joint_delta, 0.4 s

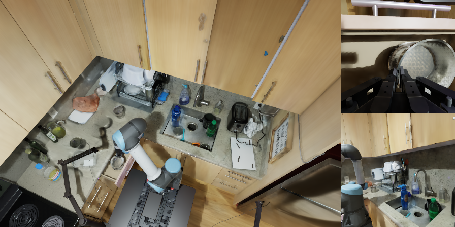R joints -117 -48 119 -156 -78 -202, 62 520 133, -22 2 -98, -97 9 22, 4. Camera -444 -110 1876, 52 15 -84, 28 -96 0

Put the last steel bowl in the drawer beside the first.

R504562473463501504496
